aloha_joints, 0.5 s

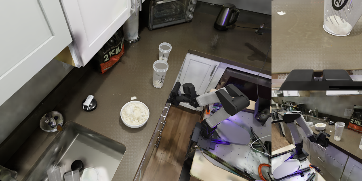R joints -35 80 18 26 -28 -19, 289 -120 -81, 86 -3 -51, -3 -100 1, 0. Camera 199 600 928, 26 -56 -79, -90 -43 0
[-0.605, 1.391, 0.313, 0.460, -0.482, -0.328, 0.00]

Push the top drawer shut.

[-0.774, 1.034, 0.321, -0.009, -0.621, -0.535, 0.79]
